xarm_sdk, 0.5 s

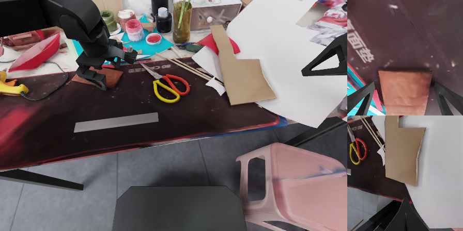R 457 -254 136, 26 45 -85, 22 -89 -40, 0. L 557 219 22, 1 -1 -100, -97 24 -1, 90. Base. Camera 215 29 364, 51 -1 -86, -1 -100 0
right.set_servo_cartesian([456.6, -254.4, 135.5, -154.9, -19.4, 5.1])
right.set_gripper_position(0)
left.set_servo_cartesian([556.8, 218.5, 21.7, -179.2, -0.2, -104.0])
left.set_gripper_position(764)
base.move(0.0, 0.0, 0.0)

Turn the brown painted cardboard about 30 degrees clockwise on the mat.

right.set_servo_cartesian([456.6, -254.4, 135.5, -154.9, -19.4, 5.0])
left.set_servo_cartesian([555.2, 215.6, 19.1, -179.9, -0.4, -104.5])
left.set_gripper_position(496)
